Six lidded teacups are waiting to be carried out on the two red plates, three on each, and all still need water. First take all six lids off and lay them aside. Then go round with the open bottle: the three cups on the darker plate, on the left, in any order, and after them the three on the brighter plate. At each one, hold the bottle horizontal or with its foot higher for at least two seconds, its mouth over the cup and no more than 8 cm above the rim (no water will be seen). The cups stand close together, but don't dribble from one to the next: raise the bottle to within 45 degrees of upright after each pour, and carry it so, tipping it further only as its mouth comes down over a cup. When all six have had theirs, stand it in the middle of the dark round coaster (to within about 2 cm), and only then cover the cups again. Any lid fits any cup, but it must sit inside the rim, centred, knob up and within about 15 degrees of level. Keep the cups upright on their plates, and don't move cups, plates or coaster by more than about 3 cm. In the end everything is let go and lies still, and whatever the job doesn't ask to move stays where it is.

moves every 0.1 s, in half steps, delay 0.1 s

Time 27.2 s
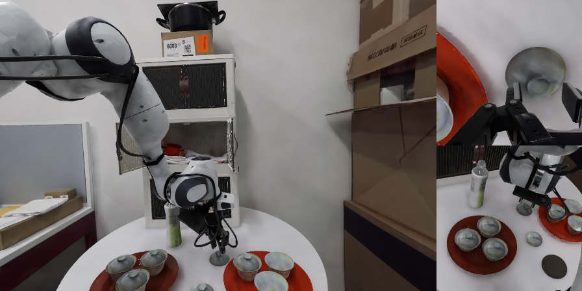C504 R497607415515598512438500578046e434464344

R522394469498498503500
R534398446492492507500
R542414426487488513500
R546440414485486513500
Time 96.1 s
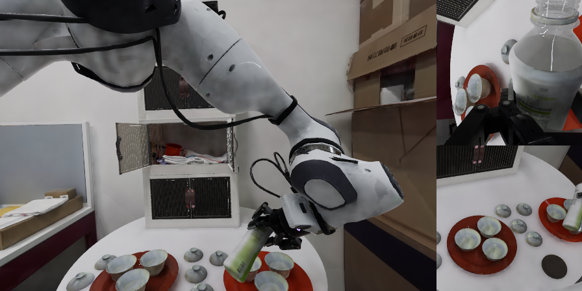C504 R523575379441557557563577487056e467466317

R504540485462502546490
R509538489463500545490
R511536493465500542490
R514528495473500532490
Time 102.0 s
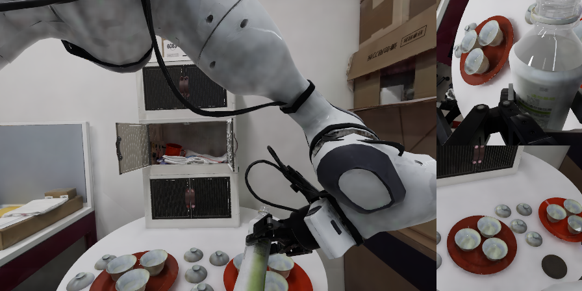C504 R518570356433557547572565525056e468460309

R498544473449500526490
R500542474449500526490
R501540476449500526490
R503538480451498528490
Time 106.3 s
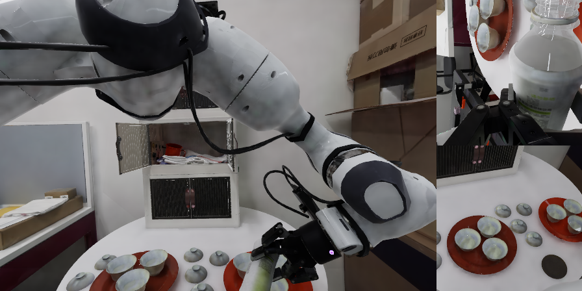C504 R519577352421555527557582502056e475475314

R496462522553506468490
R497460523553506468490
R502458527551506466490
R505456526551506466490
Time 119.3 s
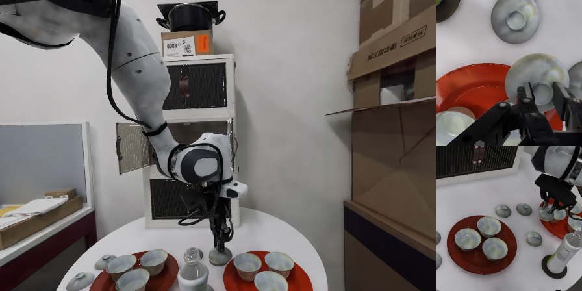C504 R499589387501600501464499593026e437446324

R569488460496460502490
R554492466496468502490
R561496464495468504490
R564498463495466504490
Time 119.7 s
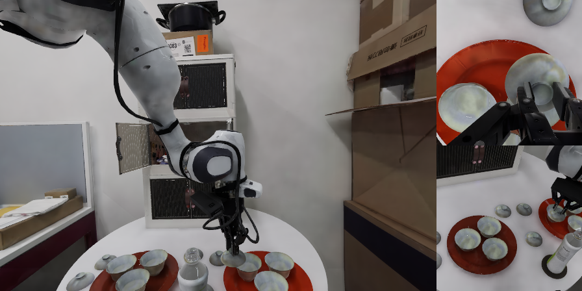C504 R509588382502600501451500587026e441446322

R573500461496462505490
R557500468496468505490
R561500466495468504490
R566500467495466504490
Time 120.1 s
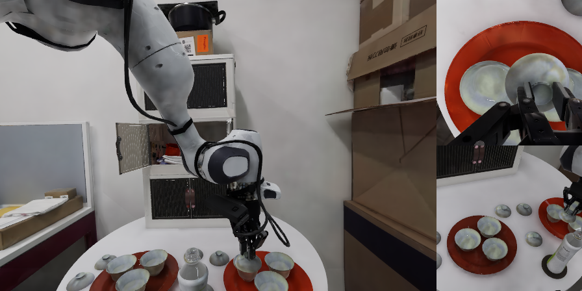C504 R519588376501600501440500580026e446448321

R560500471496466502490
R559510470498468503490
R551518474496472505490
R537520478495476504490
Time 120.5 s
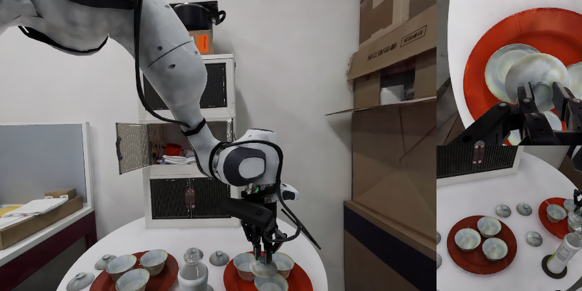C504 R528588372501600502431500572026e451451320

R521526489495482504490
R508528496495486504490
R502522501496488502490
R500516500498490503490
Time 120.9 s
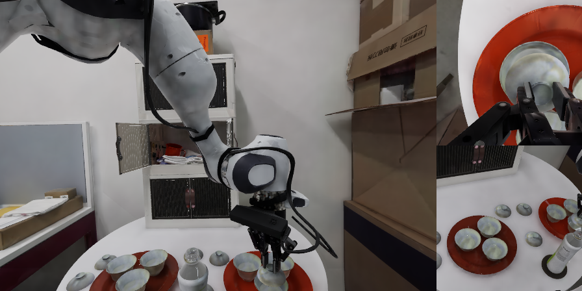C504 R532592370501600501427500568026e454454320

R501510498499492502490
R502506497499492502490
R502506497497492500490
R501508498498492499490
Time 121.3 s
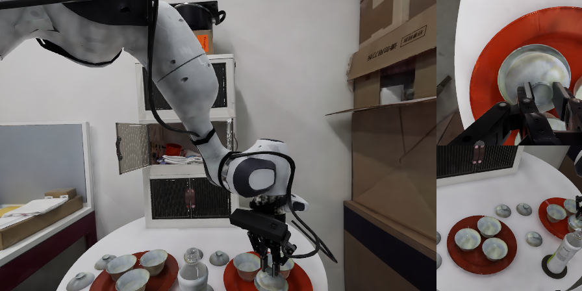C504 R531595370500600500427500568026e455455321

R501508498498492499490
R501510498498492499490
R501512498498492499490
R501514498498492499490
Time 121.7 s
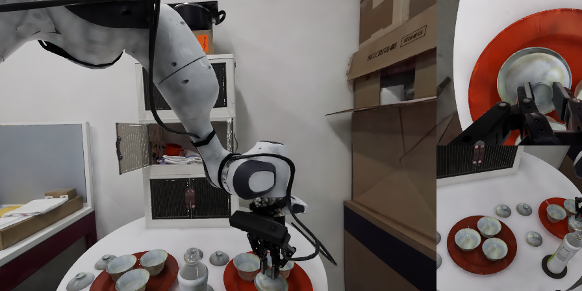C504 R531596370499600500426500568026e456456321

R502514497501492498490
R504510498501492498490
R504506498501494498490
R503502500500494500490
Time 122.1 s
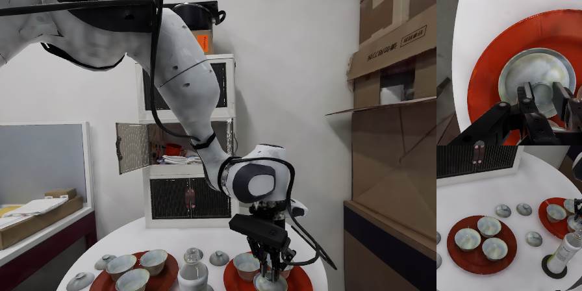C504 R531598369499600500426500568026e456457322

R500502500500494500490
R500502500500494500490
R500502500500494500519
R500502500500494500520
R500502500500496500520
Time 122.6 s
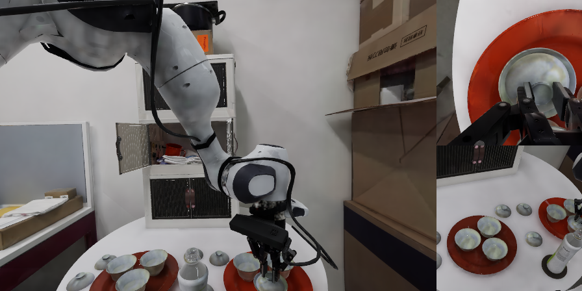C504 R531598369499600500425500567029e456457322

R502500501500498500512
R500476503
R498452506
R478448528502506497500
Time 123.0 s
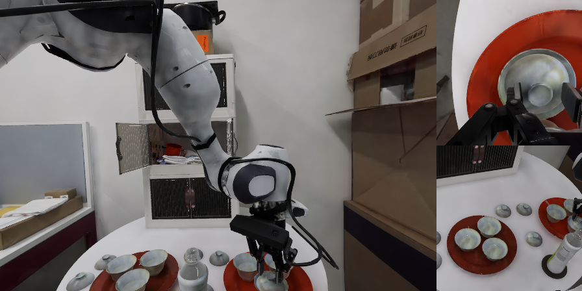C504 R531598370500600500424500566045e456456322

R456446547504512495500
R435452561504516495500
R422466568504520495500
R419476569505522494500
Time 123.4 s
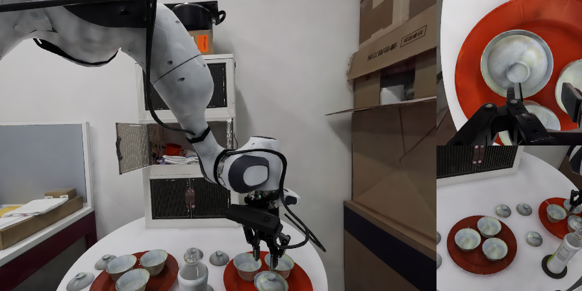C504 R530593376502600502426500567045e454455322

R421484566505524494500
R441488540504520495500
R442488539505520494500
R444486543505522494500
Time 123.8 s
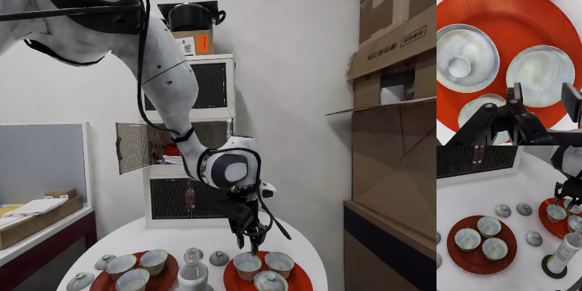C504 R519592389505600505431500572045e448453326

R437486552506524492500
R448486538504520495500
R445486541503520492500
R447488542503522492500
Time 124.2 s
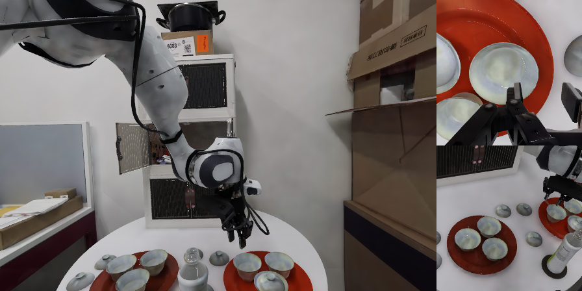C504 R512591399508599507436499577045e443453329

R442490552505524491500
R453492537502520494500
R455512536502520494500
R459530537502520491500
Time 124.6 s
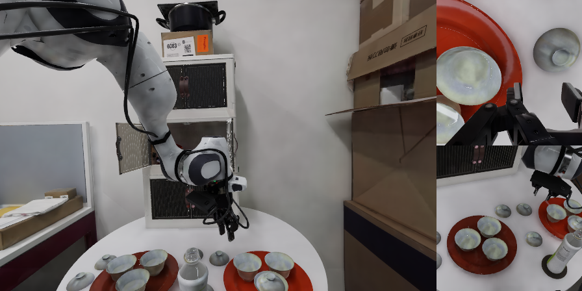C504 R504590407511599509442499582045e438454333

R459544544502522491500
R470536532501516493500
R483544522501512493500
R500546510499510494500
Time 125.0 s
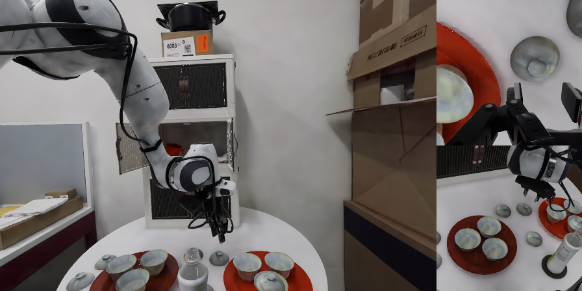C504 R497596413514598510447499585045e435457338

R509550505501510496500
R509546505500510497500
R505540506500508497500
R504530508501508498500
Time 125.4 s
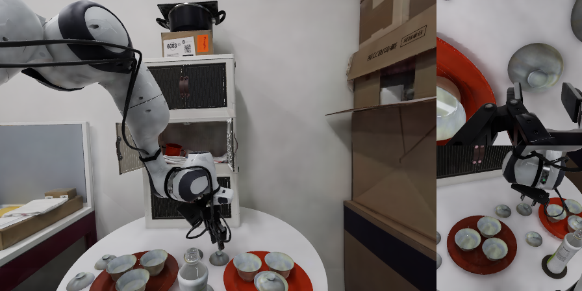C504 R497602414516598509448500586045e435461341

R501524508501508498500
R499520507503508500500
R498518506503508500500
R498518506503506500500
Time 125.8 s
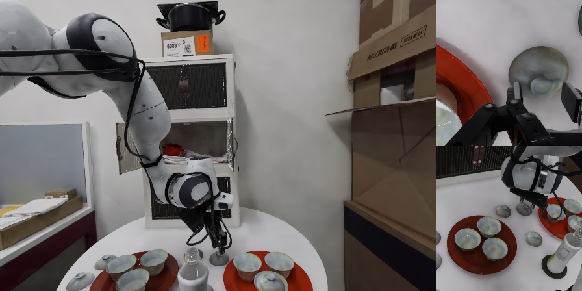C504 R497607414517598509449501586045e436465343

R498518506502506501500
R498512506502506501500
R499508504502506501500
R499502504502506501500
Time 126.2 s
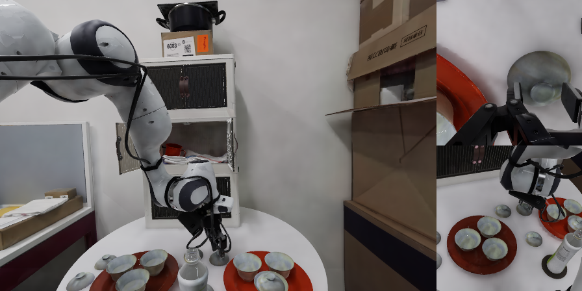C504 R497610414517598509449501586045e436466344

R500500503502508501500
R500498503502508501500
R500498503502508501500
hold
